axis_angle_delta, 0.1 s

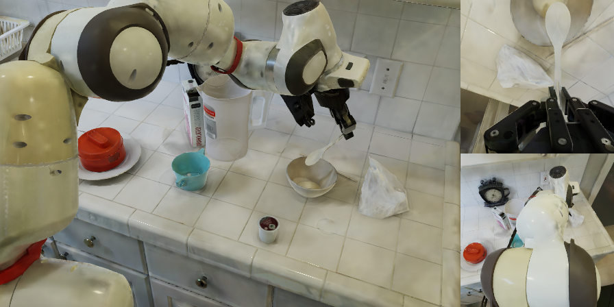R 654 -336 169, 23 -37 -90, 86 51 1, 12. Camera -227 -342 771, 74 25 -62, 32 -95 0

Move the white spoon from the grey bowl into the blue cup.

position: -0.7 0.3 0.3; rotation: 0.27 0.78 -0.56 0.9; gripper: 0.0
